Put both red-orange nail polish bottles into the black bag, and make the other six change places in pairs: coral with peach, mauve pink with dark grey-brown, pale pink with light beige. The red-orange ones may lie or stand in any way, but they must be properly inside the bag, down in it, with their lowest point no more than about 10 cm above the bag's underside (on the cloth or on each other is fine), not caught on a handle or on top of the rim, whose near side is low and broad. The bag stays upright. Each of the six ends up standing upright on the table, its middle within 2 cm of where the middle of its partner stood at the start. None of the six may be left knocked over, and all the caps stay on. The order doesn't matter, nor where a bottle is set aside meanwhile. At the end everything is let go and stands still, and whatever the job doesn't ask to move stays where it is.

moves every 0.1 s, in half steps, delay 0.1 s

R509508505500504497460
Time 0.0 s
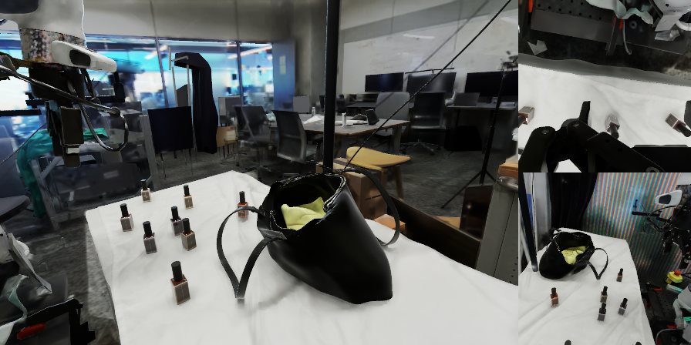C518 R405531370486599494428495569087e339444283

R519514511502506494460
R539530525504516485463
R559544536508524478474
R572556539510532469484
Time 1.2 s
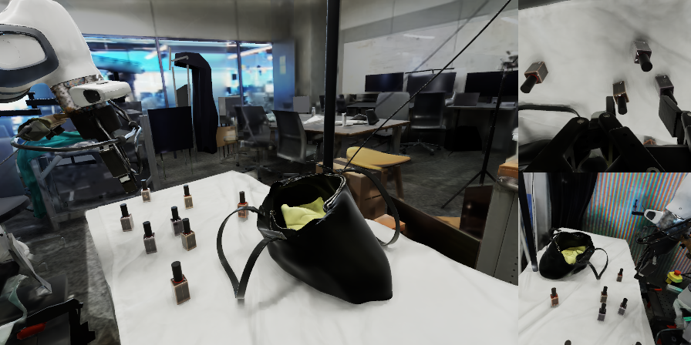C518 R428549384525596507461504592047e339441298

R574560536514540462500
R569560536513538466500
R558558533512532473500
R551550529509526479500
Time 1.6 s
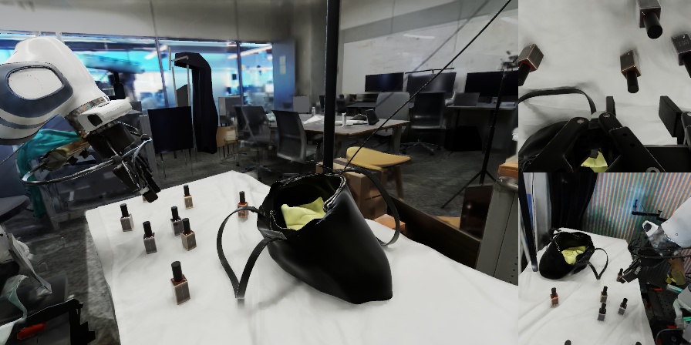C518 R437557389545589505480504598047e340441312

R536530525507516485500
R530522523506512490500
R527518520505508491500
R524518518504508493500
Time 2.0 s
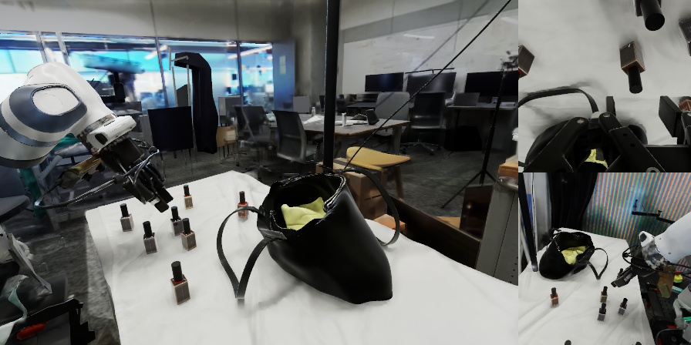C518 R441564391552585504489502599047e342442324

R521518515502506494500
R521514515504504495500
R520514514504504495500
R520514514504504495500
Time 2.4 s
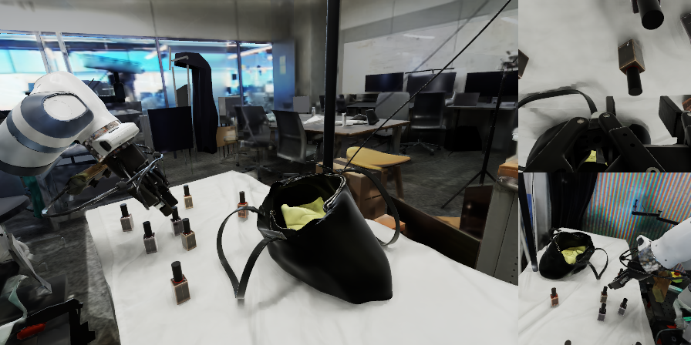C518 R443567392554584503492502600047e343444330

R518514513502504494500
R515508513
R514502509
R512496507
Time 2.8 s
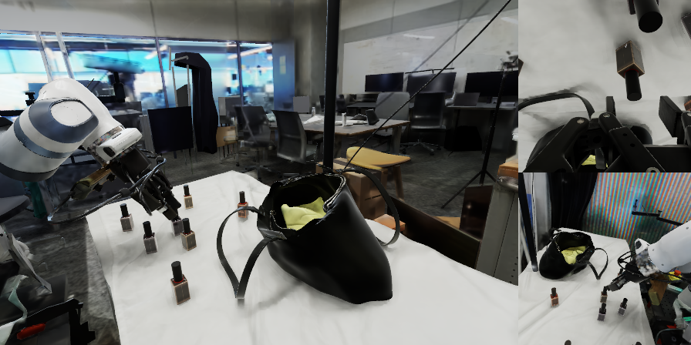C518 R444569393555584503494501600047e344444333

R512494507
R510494506
R510494506
R510494503
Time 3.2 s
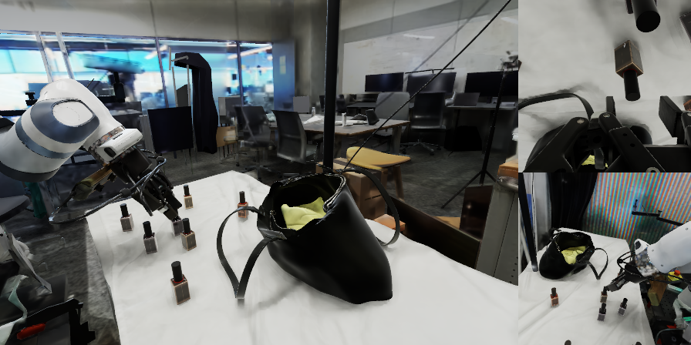C518 R445569394555583503494500600047e344445334

R509496502
R504496501
hold
hold
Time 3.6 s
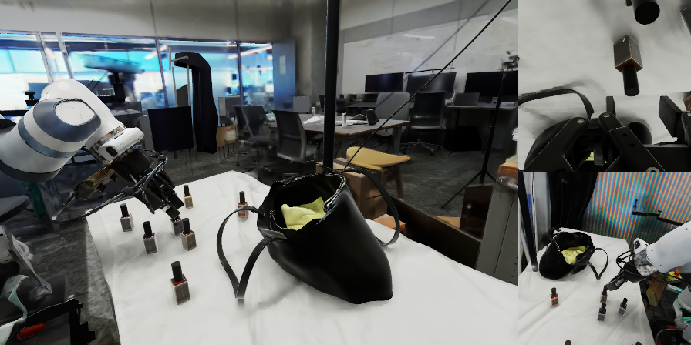C518 R446569394556583503494500600047e343445335

hold
hold
hold
R507522501
R517542501
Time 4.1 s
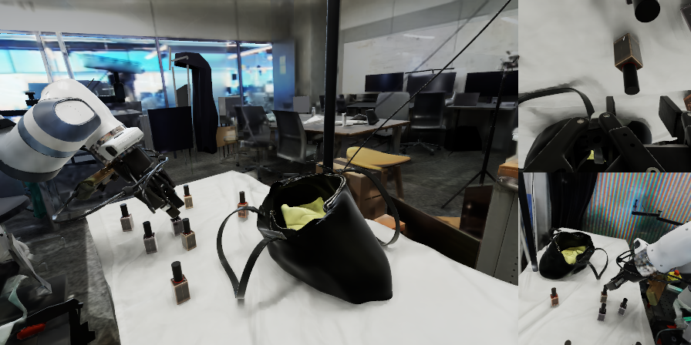C518 R446569394557582503494501600047e343446336

R523558501
R530562499
R526550501
R522536502
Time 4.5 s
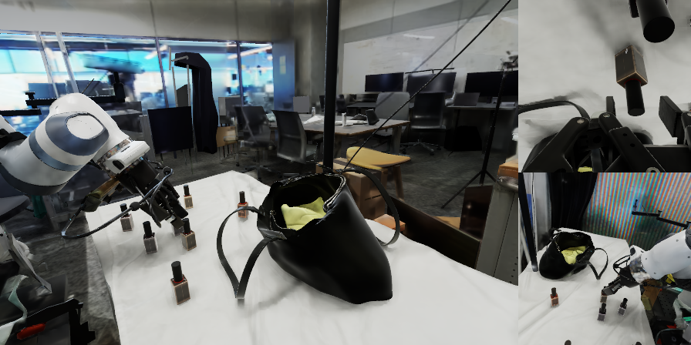C518 R448577394556583503494501600047e347448343

R515518504501500498495
R510506506501500498495
R508500506501500498489
R506496508501500498495
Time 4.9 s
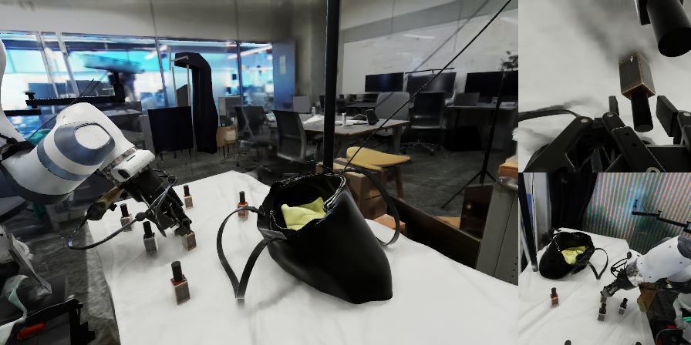C518 R450581394556583503494501600041e349450348

R506496508501500498490
R506496505501500498494
R506496505501500498464
R504498501501500498470
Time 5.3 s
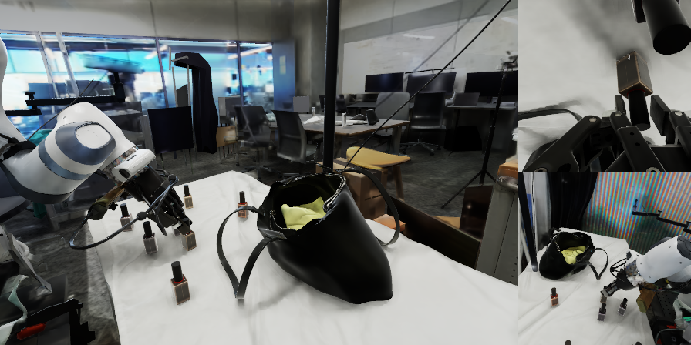C518 R450581394556583503494500600030e349450348

R502500501500500500471
R500500500500500500481
R500486500500500500484
R503470500500500500484
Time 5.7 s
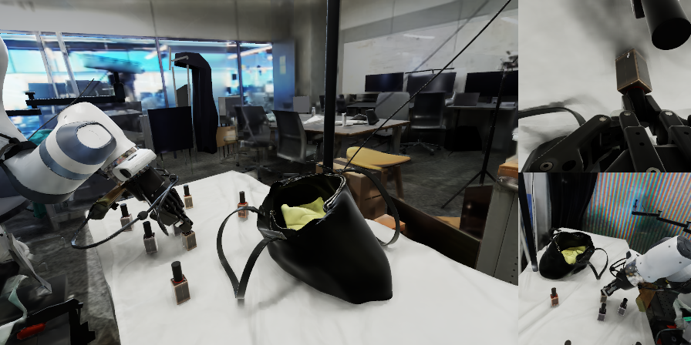C518 R450580394556583503494500600017e349450348

R517444501500502500484
R530426504
R555414506496502505490
R572408511496502507490
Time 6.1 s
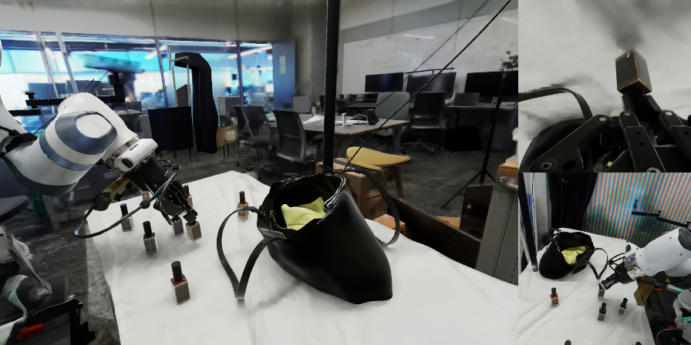C518 R455572395559581504496499600017e348449346

R553438505497502510490
R526468501498500512490
R498498496495498512490
R487510494494498510490
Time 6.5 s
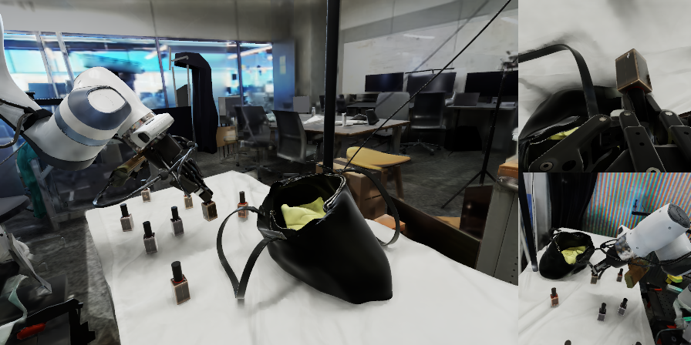C518 R465562397560580503498498600017e352446341

R485510493495498509490
R487508494495498509490
R490506497496498507490
R493504496498498506490
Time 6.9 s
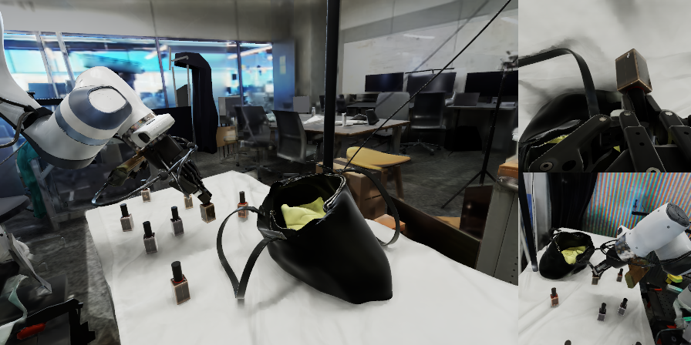C518 R463563396558582502497500600017e353445340

hold
hold
hold
hold
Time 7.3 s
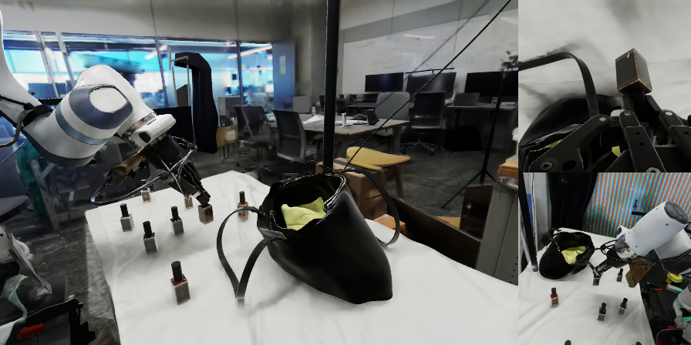C518 R463563396556583502496500600017e355444338

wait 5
R514488502
R527480502
R543468505500504497490
R556460505
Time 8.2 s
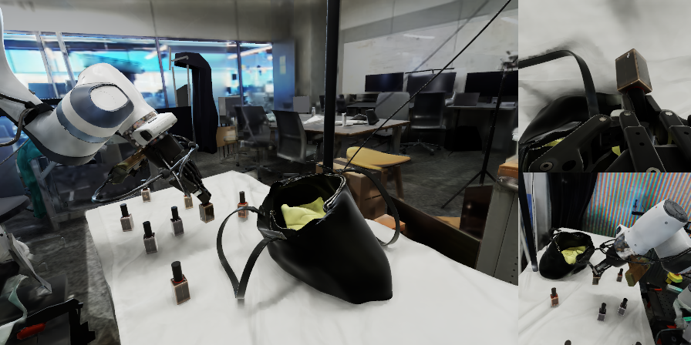C518 R464562397556583502497500600017e356443338

R582444508500506500490
R604430509502508501490
R610434509502508504490
R604444509503506505490
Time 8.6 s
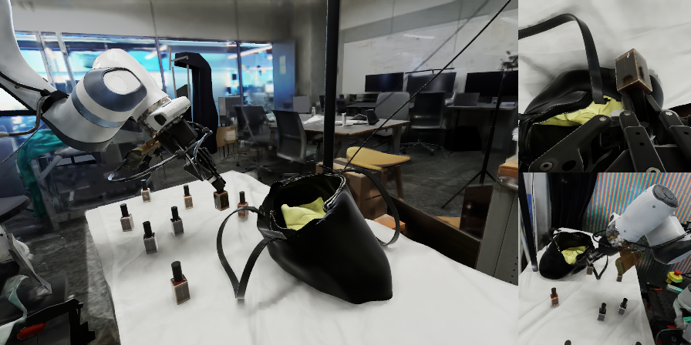C518 R475553397558581498501502600017e359443338

R598460504503506505490
R593468497503506505490
R594480487503506505490
R595486480503506503490
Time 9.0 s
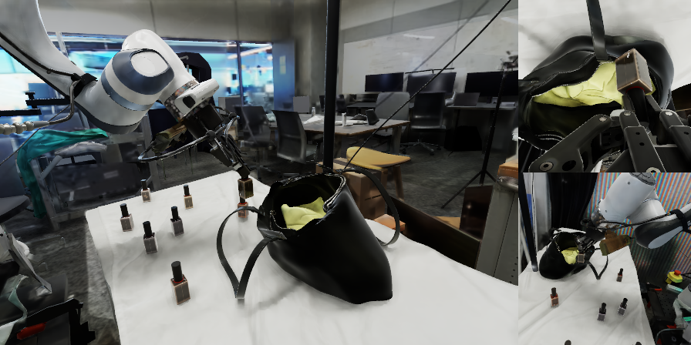C518 R490547395557582496505502600017e368443338

R594496474503506503490
R594504469502506501490
R595508467502506501490
R598516467500506497490
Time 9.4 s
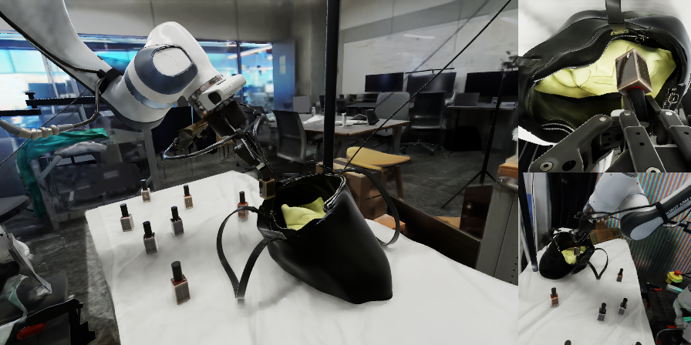C518 R502546391555583495508500600017e376444340

R602524468500506497490
R604528469499506494490
R604538472499506494490
R597540474498504493490
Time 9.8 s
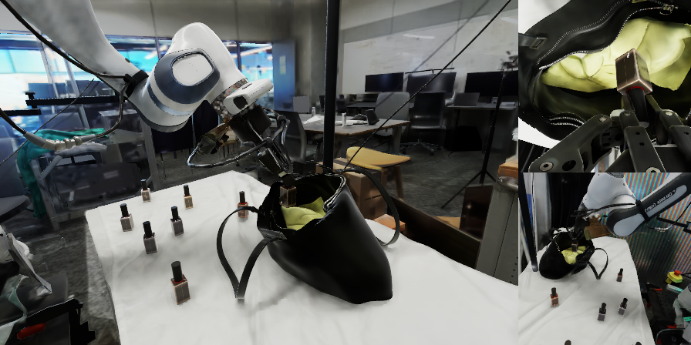C518 R514549384553584493512501599017e384448344

R581534484501502493490
R566536493501500493490
R552534500501500493490
R546532502502500494490
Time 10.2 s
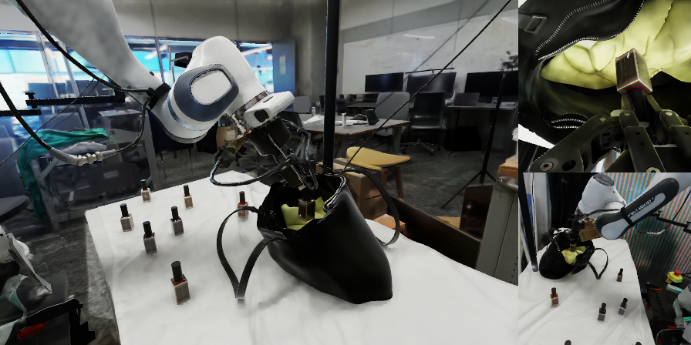C518 R522555380553584491514502599017e390453350

R539522504502500494490
R535518505502500494490
R530514504502498494490
R526514506505498494490
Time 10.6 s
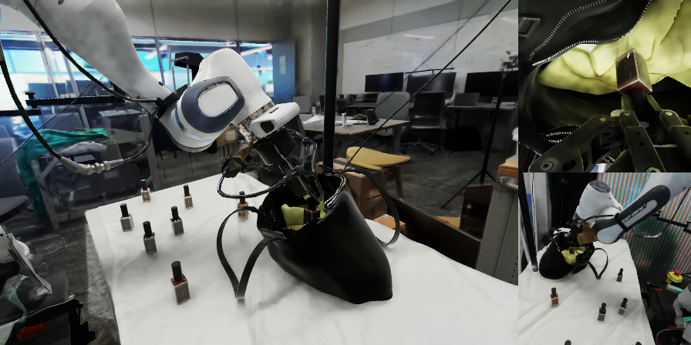C518 R525560380553584490515503599017e392456352

R525516505505498494490
R525510505505498494490
R523512504504498495490
R522512505504498495490
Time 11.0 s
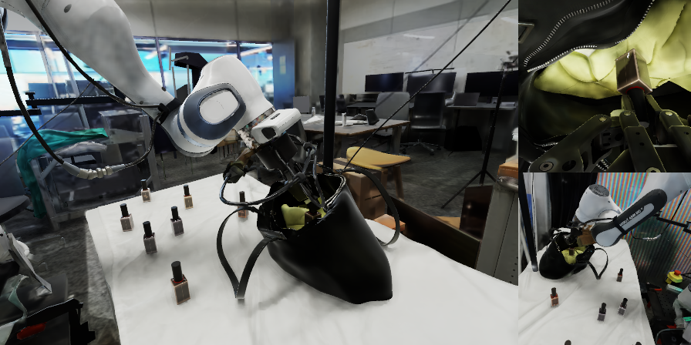C518 R525562380554584490515502599017e394457354

R522508505504498495490
R522502505505498494490
R522498505505498494490
R522496505505498494490
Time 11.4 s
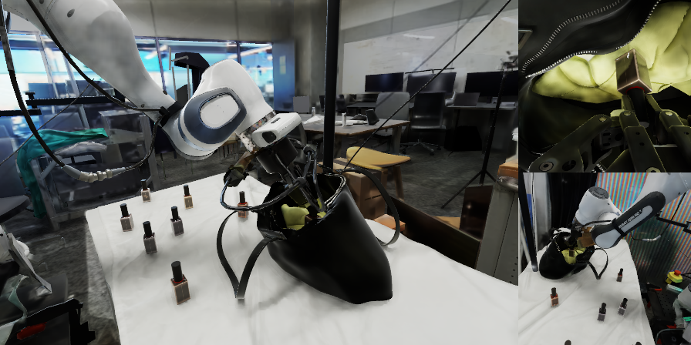C518 R525564380553584490514503599017e394458354

R522496505504498495490
R522496505504498495490
R519498503
R514498502
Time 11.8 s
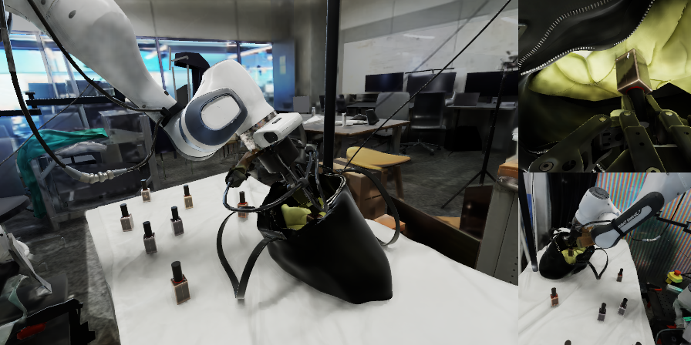C518 R527564380555583491514501599017e395458354

R507500504
R502500504
R499500504
hold
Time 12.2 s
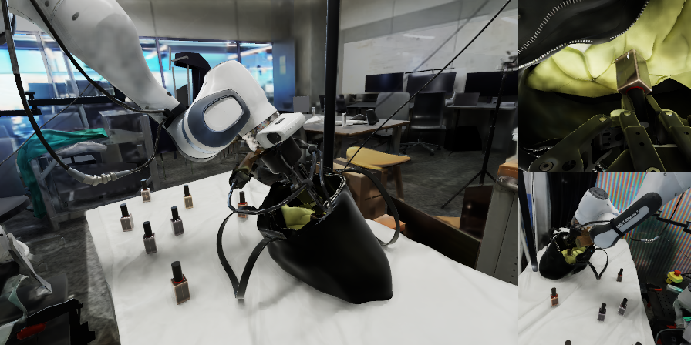C518 R528564380555583492514500599017e396459354

hold
hold
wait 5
R498498499500502500520
R498500499500502500520
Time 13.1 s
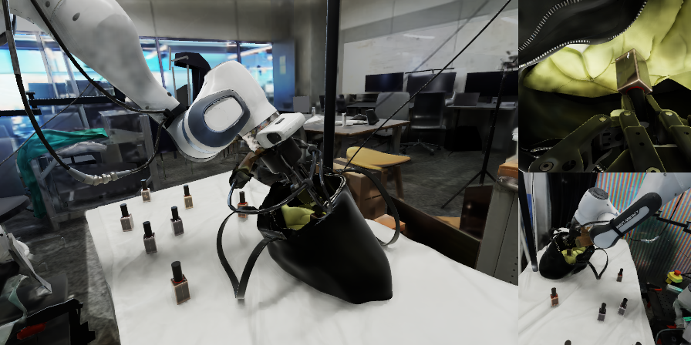C518 R528564381555583492513500599017e396459354

R498498499500502500520
R498498499500500500510
R490478499
R483456502
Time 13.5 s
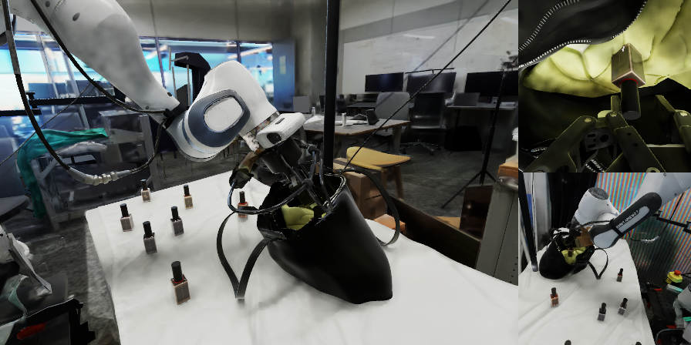C518 R528563381556583492514500599037e395459354

R467438514500496503500
R447432526499492507500
R430440540498484514500
R418452549496478517500
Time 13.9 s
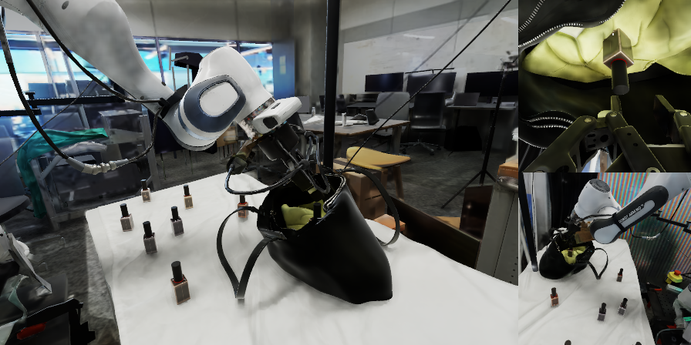C518 R527555384557582493512500599037e392456353

R412470552496474520510
R411480551493472520510
R411494553493470520507
R411502556493468520500
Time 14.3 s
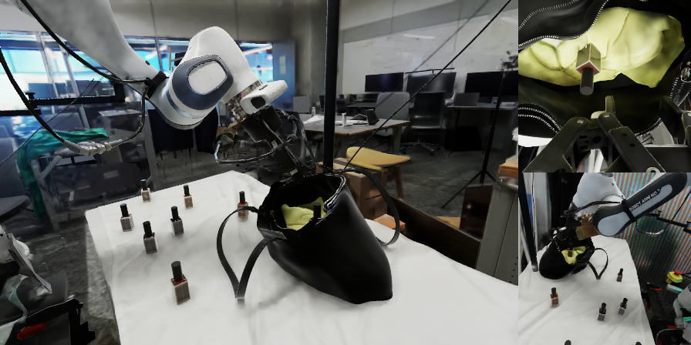C518 R517549394552586498500502600047e387451349

R413508560495466522500
R415514562494464523500
R416516563495464525500
R419518566496464523500
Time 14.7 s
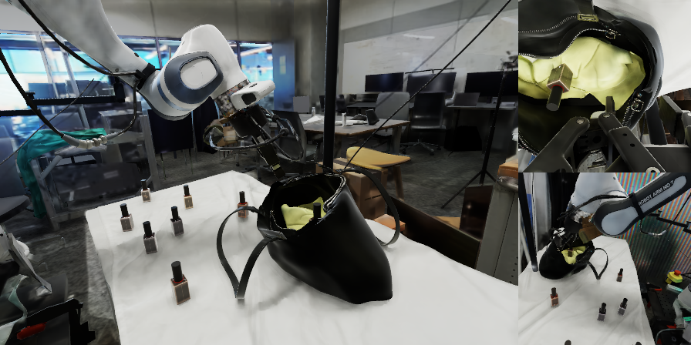C518 R506551404544590503484504599047e385449347

R425520568496466523500
R431520567495466522500
R434522567495466522500
R436524567495468519500
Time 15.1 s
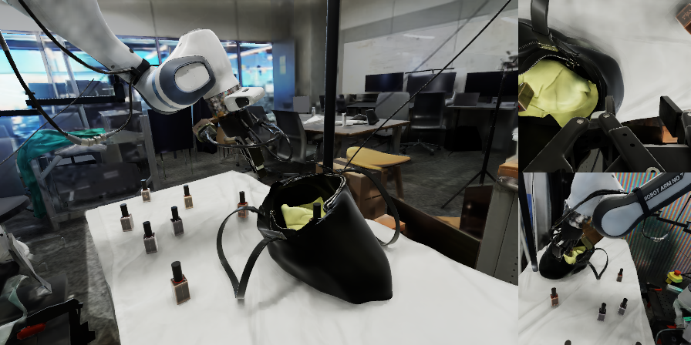C518 R495554415534594508467504594047e384449347

R442528566495470519500
R463524545494478513500
R471528541495482512500
R478530536495484509500
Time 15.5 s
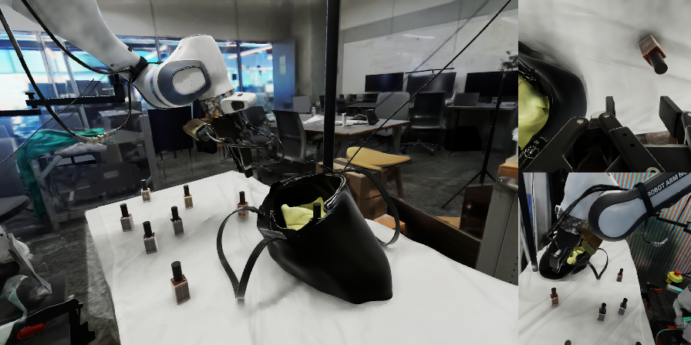C518 R485557425525596511454502589047e384451349

R478532536495484509500
R485524527496488507500
R491526521496490507500
R496526515498494506500
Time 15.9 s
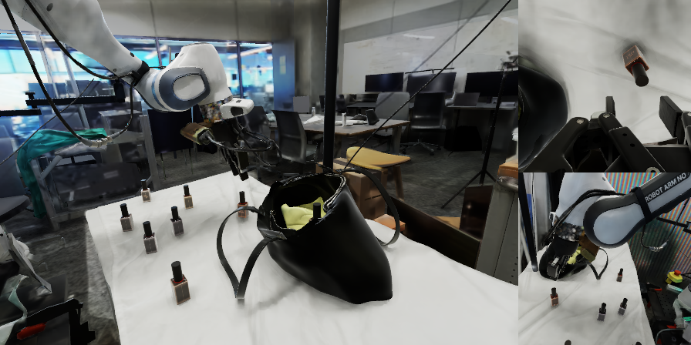C518 R481561430522597512449501586047e384453352

R498526512498494506500
R499526510496494505500
R499524510497496503500
R499522510497496503500
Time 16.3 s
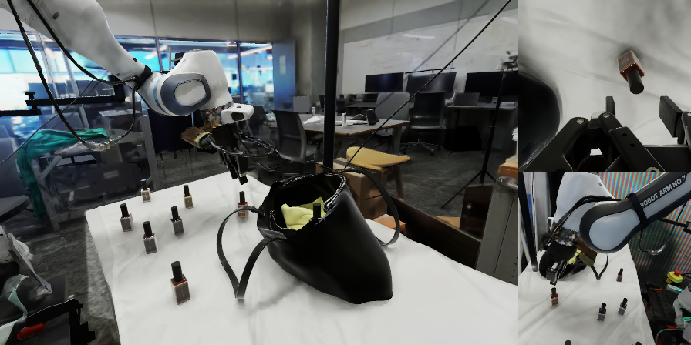C518 R480565431520597511447501585047e384454354

R499520510
R501518511499496504500
R502514510
R505508507
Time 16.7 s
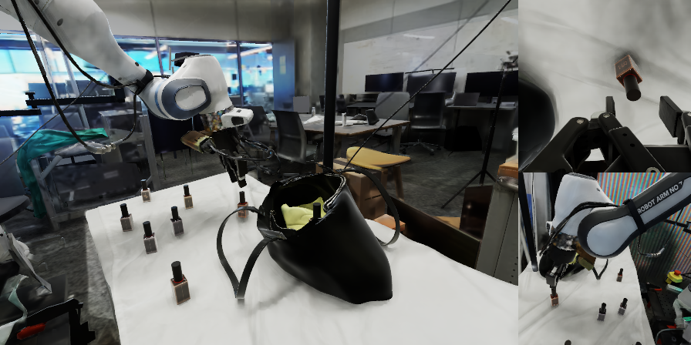C518 R480568432519598511446501584047e385456356

R505504504
R505502504
R503502503
hold
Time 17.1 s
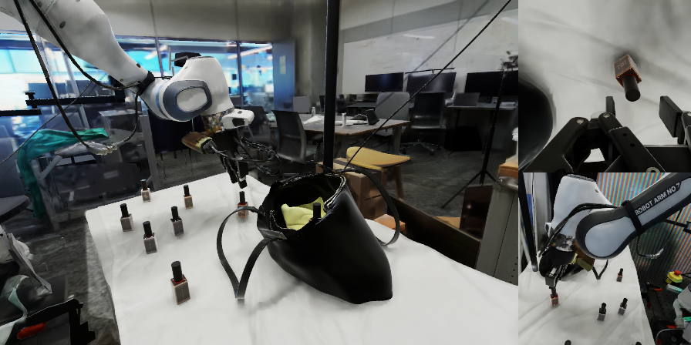C518 R480568433519598511445501584047e385456356

hold
hold
hold
hold
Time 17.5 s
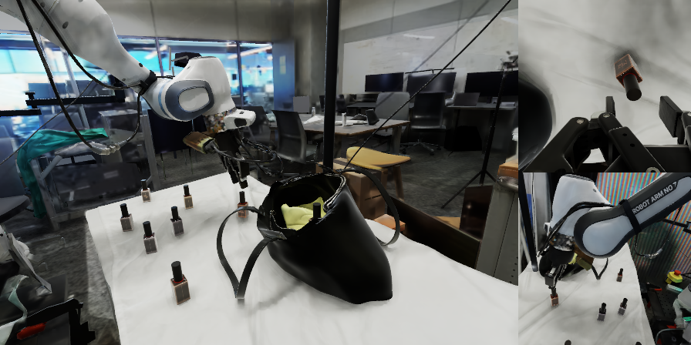C518 R480568433518598511445500583047e386457357

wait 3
R502522504
R505544507
R508562509
R514572509
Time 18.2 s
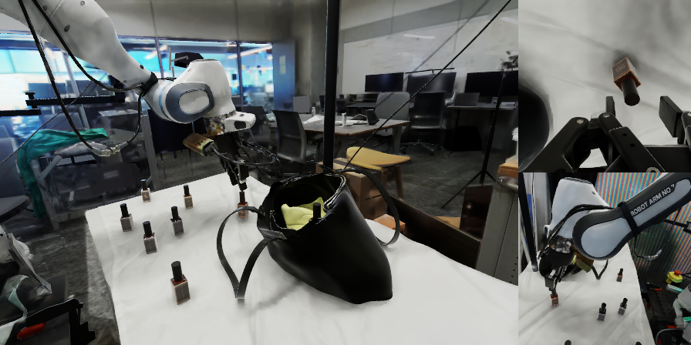C518 R479571433516598511445500583047e386458358

R518560510
R518546510502500494500
R516524508502500494495e494522523
R512508507502498494495e492514516
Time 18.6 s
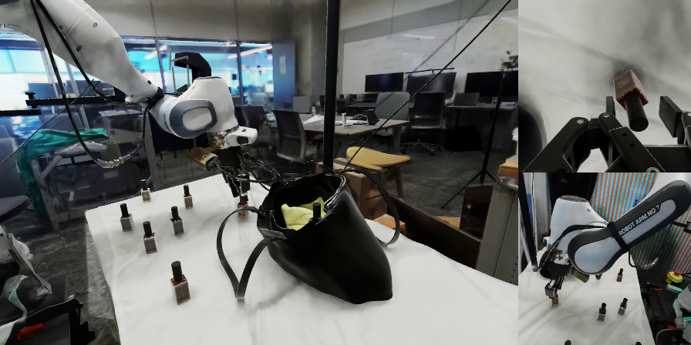C518 R480580433515598510445500584047e388462362

R512498507502498494491
R510492503501500493494
R509492502501500493490
R507494501501500493494
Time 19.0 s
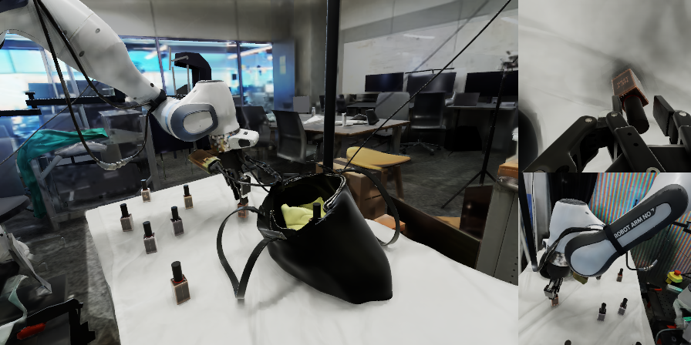C518 R481582434515598511445499583035e388464363

R506496499501500496467
R504500498501500496470
R501502496500500497475
R501502496500500500484
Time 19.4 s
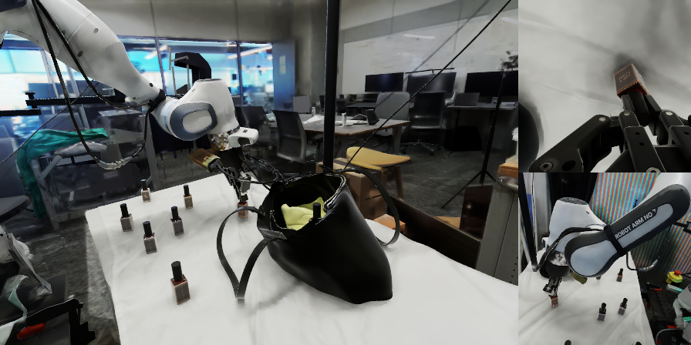C518 R482581435517598511445500583017e387464364

R498488493500500500484
R498476493500500500484e487490494
R499458489e485480487
R497444487
